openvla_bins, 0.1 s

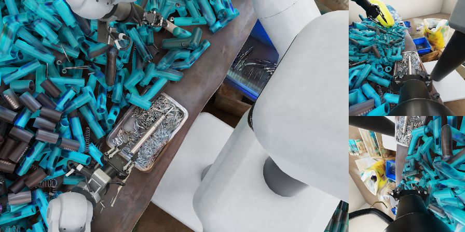R -36 -273 955, 51 -5 86, -83 -27 48, 30. L -126 95 988, 41 -45 79, 76 65 -3, 35. Camera 1095, 0 -19 -98

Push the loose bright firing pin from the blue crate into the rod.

128 128 128 128 128 128 87 127 130 125 128 129 128 104
